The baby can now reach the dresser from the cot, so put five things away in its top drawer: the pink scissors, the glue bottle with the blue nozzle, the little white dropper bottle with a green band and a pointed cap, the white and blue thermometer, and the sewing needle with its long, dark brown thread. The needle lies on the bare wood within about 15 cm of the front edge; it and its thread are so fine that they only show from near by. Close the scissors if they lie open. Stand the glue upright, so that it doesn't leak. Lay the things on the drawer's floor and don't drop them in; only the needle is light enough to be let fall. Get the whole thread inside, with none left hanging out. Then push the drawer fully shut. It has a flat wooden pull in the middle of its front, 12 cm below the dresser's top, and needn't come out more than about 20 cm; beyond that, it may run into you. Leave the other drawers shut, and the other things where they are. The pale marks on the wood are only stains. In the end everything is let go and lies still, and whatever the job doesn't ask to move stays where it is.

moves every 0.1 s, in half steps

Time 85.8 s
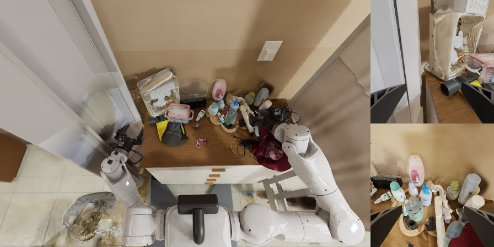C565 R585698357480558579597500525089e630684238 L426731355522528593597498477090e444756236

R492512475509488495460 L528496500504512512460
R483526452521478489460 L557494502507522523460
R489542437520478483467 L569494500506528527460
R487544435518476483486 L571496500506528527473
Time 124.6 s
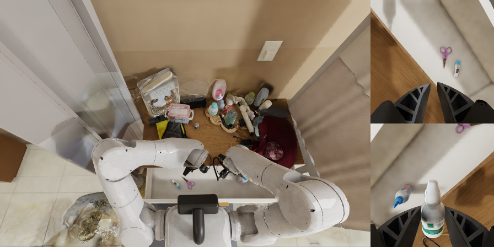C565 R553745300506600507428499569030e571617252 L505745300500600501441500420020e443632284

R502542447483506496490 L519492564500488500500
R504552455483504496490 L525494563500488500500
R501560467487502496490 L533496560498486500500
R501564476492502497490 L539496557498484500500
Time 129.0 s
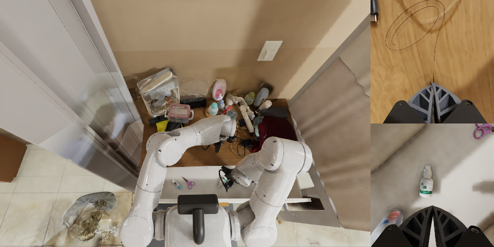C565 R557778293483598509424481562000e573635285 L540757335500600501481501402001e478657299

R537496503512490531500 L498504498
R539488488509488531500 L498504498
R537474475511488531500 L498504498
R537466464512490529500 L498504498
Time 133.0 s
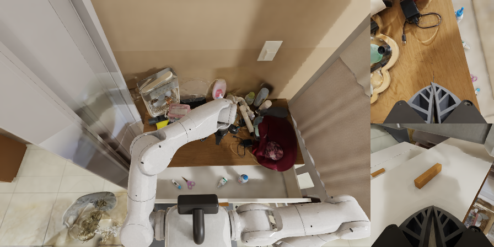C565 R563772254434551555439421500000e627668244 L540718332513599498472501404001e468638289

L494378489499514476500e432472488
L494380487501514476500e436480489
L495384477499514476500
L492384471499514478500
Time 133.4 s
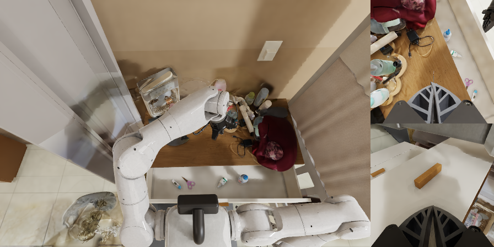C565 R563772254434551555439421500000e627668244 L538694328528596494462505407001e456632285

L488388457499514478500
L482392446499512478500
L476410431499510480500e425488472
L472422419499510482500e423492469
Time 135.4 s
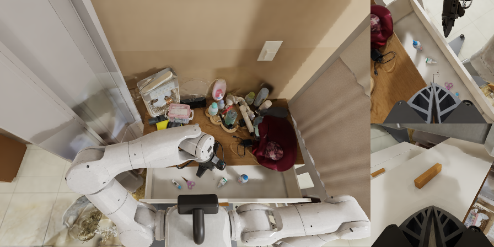C565 R563772254434551555439421500000e627668244 L526699289531595490447509416001e430631276

L497574492500502512500e521514531
L495574493500502514500e523514531
L499572490500502512500
L497574492502502512500
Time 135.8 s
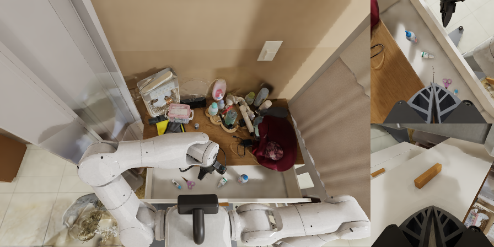C565 R563772254434551555439421500000e627668244 L526711289524597491446506416001e434633281

L495572491502502512500
L497572492500502512500
L497574492500502514500
L497574492502502514500
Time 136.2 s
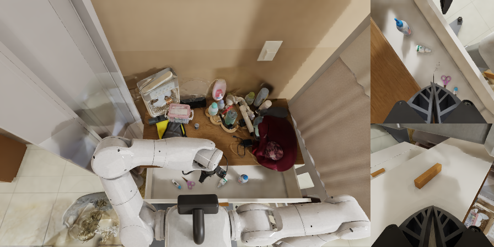C565 R563772254434551555439421500000e627668244 L526728288515599493444502417001e442635286

L497574490502502512500
L495574491500502512500e551508515
L494568489500502512500e552504509
L495540495501500508500
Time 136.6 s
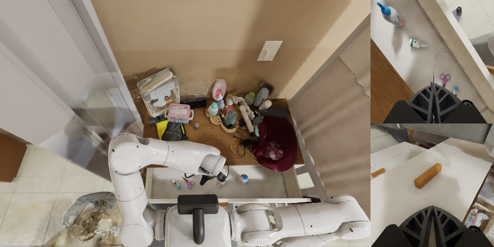C565 R563772254434551555439421500000e627668244 L526741287507600494443499418001e452637290

L497532496499500506500
L498534498501500506500
L497534496501502506500e536498499
L499528494499502506500e533492493
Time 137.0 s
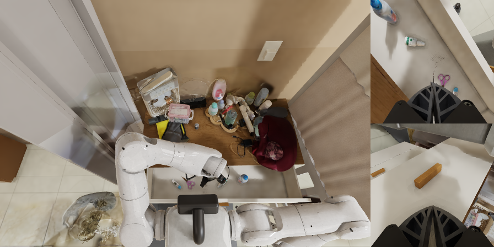C565 R563772254434551555439421500000e627668244 L525748286503600494443497418001e457638291

L498522502
L500518500
L500514498500500502500
L499514496e521492491
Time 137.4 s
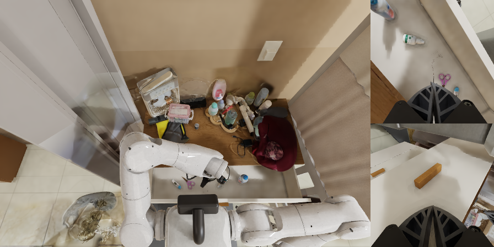C565 R563772254434551555439421500000e627668244 L525751286502600495443497418001e460638291

L498514498501500504500e523490489
L496512503
L500508500
L498504500500500500525
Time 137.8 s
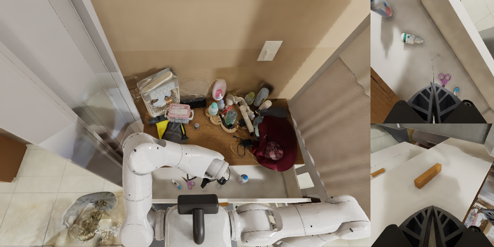C565 R563772254434551555439421500000e627668244 L525753286500600495443496418005e463637290

L498502500500500500525
L500502500500500500516e509492493
Le509492493
hold
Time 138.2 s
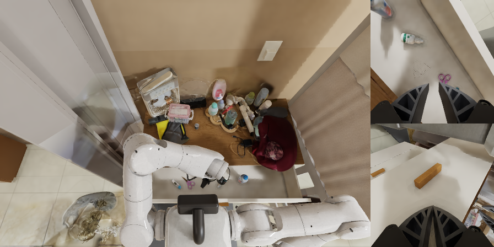C565 R563772254434551555439421500000e627668244 L525753286500600495443496418024e464637289

hold
hold
hold
hold
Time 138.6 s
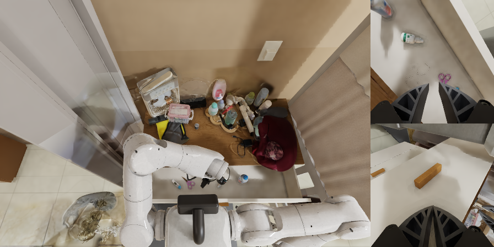C565 R563772254434551555439421500000e627668244 L525753286500600495443496418024e464637289

hold
hold
hold
hold
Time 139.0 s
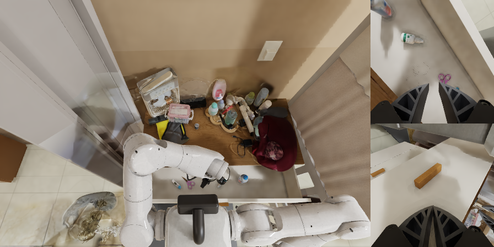C565 R563772254434551555439421500000e627668244 L525753286500600495443496418024e464636289

hold
hold
hold
hold
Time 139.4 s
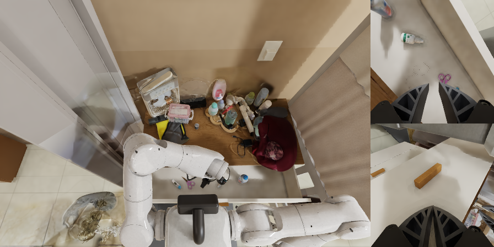C565 R563772254434551555439421500000e627668244 L525753286500600495443496418024e464636289

hold
hold
hold
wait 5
R500500512 L489480506500500500540
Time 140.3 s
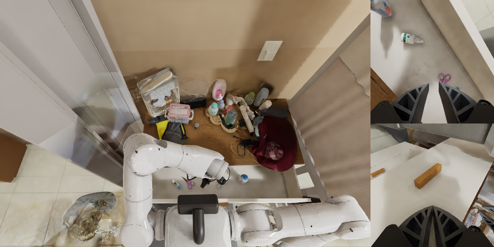C565 R563772254434551555439421500000e627668244 L525753286500600495443496418024e464636289

R499502524 L475462512500500500540
R503500534 L472454518500498500540
R503498534 L472454518500498500532
R503498548 L472452518502500500519
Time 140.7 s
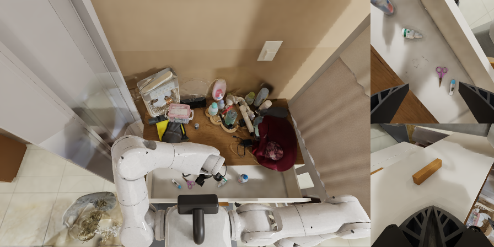C565 R563772259433552554439420501000e627666244 L520744289500600494443495418085e456631284

R502498570 L472452516502500500507
R502496585506502499500 L472452516
R504496582506502499500 L472454516e455492484
R503496576 L483472510e469500494
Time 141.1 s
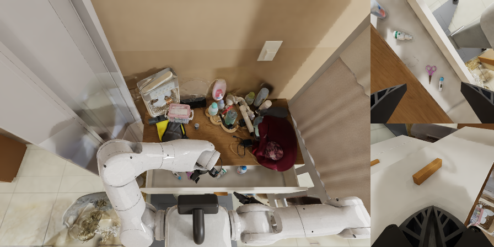C565 R563772273434551555440420501000e626664243 L514735292500600495443496418089e449628280

R503496574 L498490502
R503496576
R503496578
R503496580
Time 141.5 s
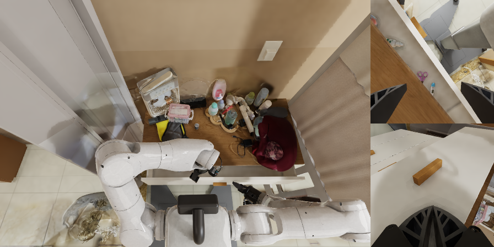C565 R563773287434551555439420502000e626664242 L514735293500600495443496418089e448628280

R503496580
R503494578
R503494578
R503494562
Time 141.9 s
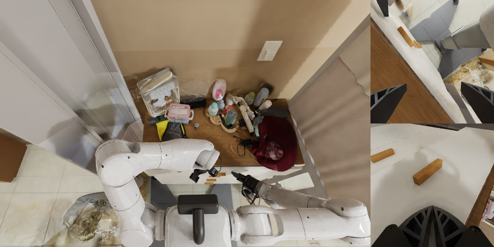C565 R563772301434551555439421501000e627667241 L514735292500600495443496418089e448628280

R505494546
R504498526
R503500520
R502500514
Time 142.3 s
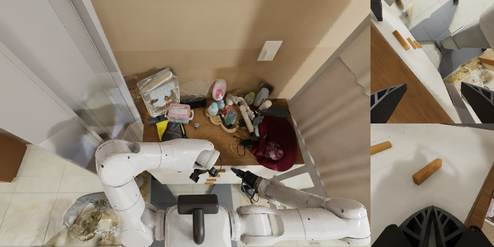C565 R562772305434551555439421501000e627668241 L514734292500600495443496418089e448628280

R504496512
R506484483
R506472457
R512470446498500498540
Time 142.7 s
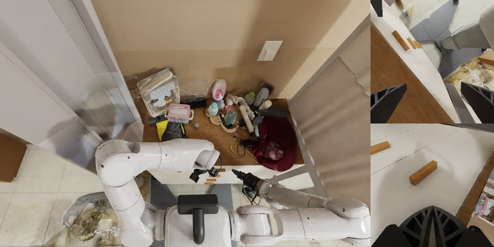C565 R563768301434550556440420499006e626664241 L514734292500600495443496418089e448628280

R516474455498500498540
R517478467500500498540e484460490
R509488480498500498540e492478489
R508488487500500498540
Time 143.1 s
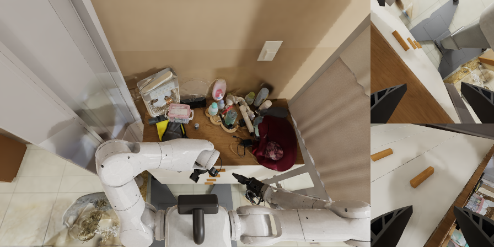C565 R565764295434551555439421500068e623656240 L514734292500600495443496418089e448628280

R510484486500500500530
R512486486500500500514
R510490488
R509492491
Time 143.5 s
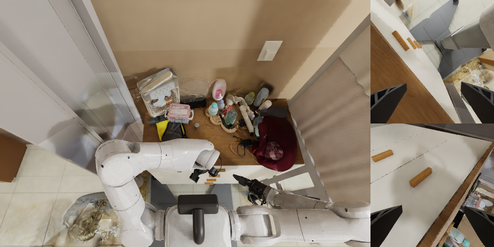C565 R567761292434550555439421500089e621653240 L514734292500600495443496418089e448628280

R507492493
R507490493
R507490491
R507494493
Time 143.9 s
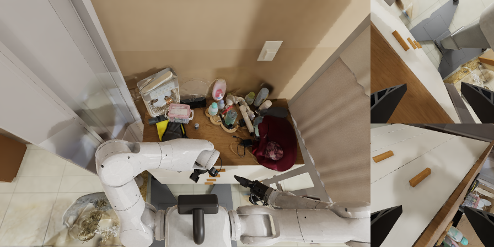C565 R568760291434550555439421500090e620650240 L514734292500600495443496418089e448628280

R504498497
hold
hold
hold
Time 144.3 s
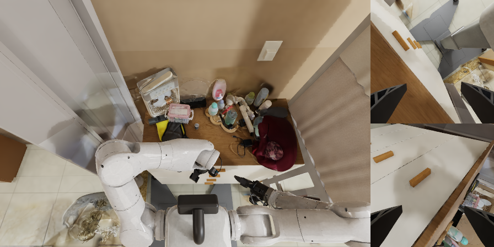C565 R568760290434550555439421500090e620650240 L514734292500600495443496418089e448628280

hold
hold
hold
hold
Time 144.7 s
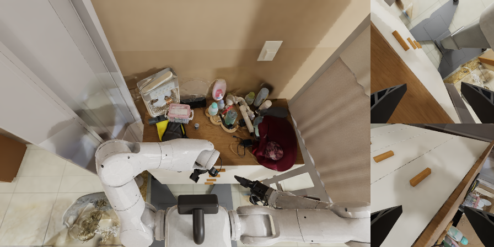C565 R568760291434551555439421500090e620650240 L514734292500600495443496418089e448628280

hold
hold
hold
hold
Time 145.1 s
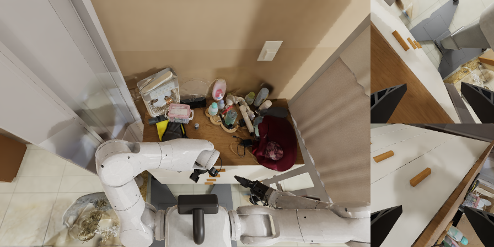C565 R568760291434551555439421500090e620650240 L514734292500600495443496418089e448628280

done
